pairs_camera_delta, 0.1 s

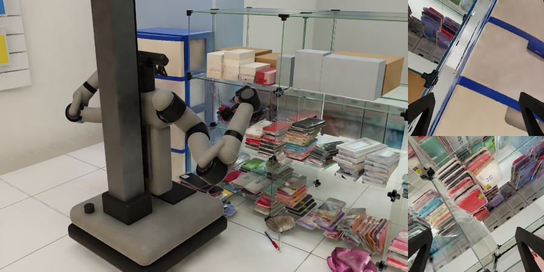R 188 -95 1622, 29 40 87, -46 -74 49, 89. L -218 -273 1898, 49 40 77, -87 27 42, 90. Camera 1031, 0 -94 -34

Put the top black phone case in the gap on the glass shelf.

R: position x=+7 y=+34 z=+14 rotation rx=+2.9 ry=-4.2 rz=+5.4 | L: grip=-1
